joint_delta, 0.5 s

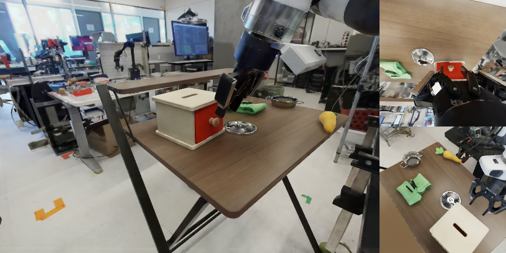R joints 22 30 -7 -124 -48 176 60, 597 211 94, 40 3 -92, -7 100 0, 57. Camera 352 557 229, 68 -62 -39, -68 -73 -3

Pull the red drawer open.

R524568468558492526522500
